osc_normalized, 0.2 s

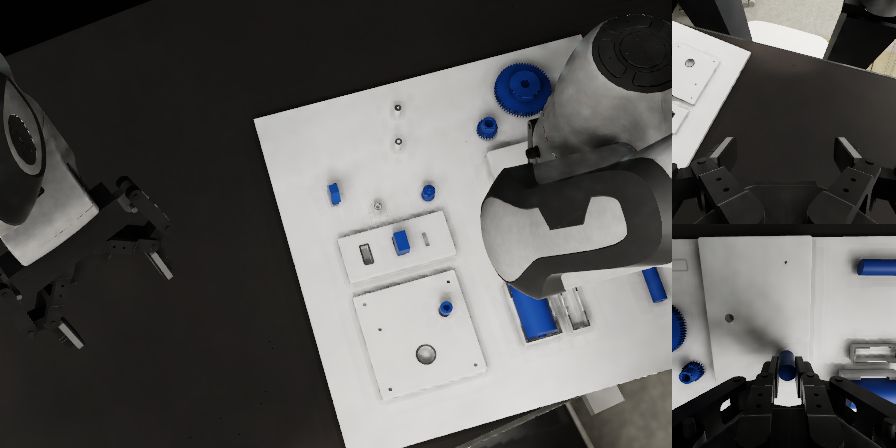R 377 -299 58, 0 0 -100, -99 16 0, 15. L 421 119 189, -46 -12 -88, -26 97 0, 85. Camera 168 33 1017, 28 -13 -95, -42 -91 0

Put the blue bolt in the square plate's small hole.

[0.001, -0.006, 0.036, 0.000, 0.000, 0.000, 1.00, 0.000, 0.000, 0.000, 0.000, 0.000, 0.000, -1.00]
